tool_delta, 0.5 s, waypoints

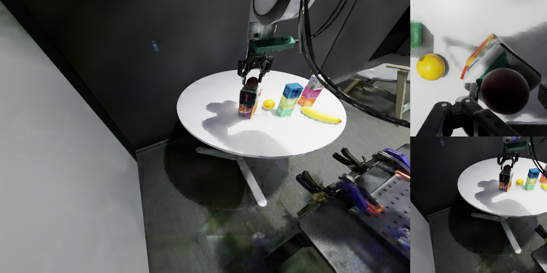R 196 271 599, 0 100 0, -99 0 -17, 74. Camera 455, -6 71 70, 100 8 0

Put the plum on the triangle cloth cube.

R498500499500499501501
